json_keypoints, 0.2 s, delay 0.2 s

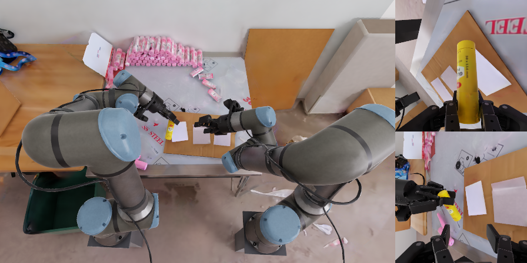R 393 -32 139, 19 75 -63, 0 -64 -76, 62. L 450 87 93, -13 -63 -77, 60 56 -56, 29. Camera -140 -20 1037, 50 0 -87, 4 -100 2
{"right": {"points": [370.2, -122.2, 214.6, 393.0, -5.7, 170.0, 393.0, -58.6, 107.3]}, "left": {"points": [465.5, 162.5, 184.9, 464.5, 101.0, 79.0, 435.1, 73.4, 106.5]}}

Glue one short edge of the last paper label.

{"right": {"points": [368.4, -136.7, 222.9, 391.0, -20.2, 178.3, 390.9, -73.1, 115.5]}, "left": {"points": [452.9, 190.4, 186.4, 456.8, 112.5, 94.6, 441.7, 103.1, 104.2]}}
